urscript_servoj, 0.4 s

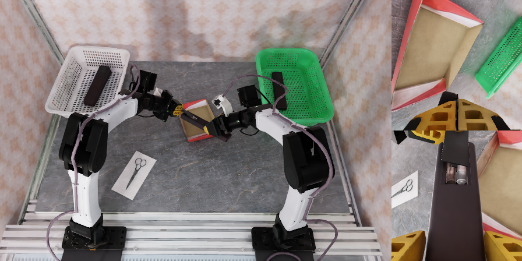R joints 16 107 69 -22 -46 -12, 369 -70 105, 13 79 -61, 69 -51 -51, 47. L joints -15 119 86 -19 38 -75, 445 33 103, 24 -73 -64, 59 -41 70, 1. Camera -140 -20 981, 49 0 -87, 1 -100 0
servoj([0.2827, 1.8602, 1.1979, -0.3895, -0.7958, -0.2110]) # right
rq_move(132) # right
servoj([-0.2696, 2.0828, 1.4954, -0.3352, 0.6596, -1.3100]) # left
rq_move(252) # left

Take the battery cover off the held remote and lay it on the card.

servoj([0.2776, 1.8609, 1.1954, -0.3826, -0.8012, -0.2076]) # right
rq_move(255) # right
servoj([-0.1821, 1.9192, 1.3833, -0.4635, 0.6941, -1.1831]) # left
rq_move(255) # left
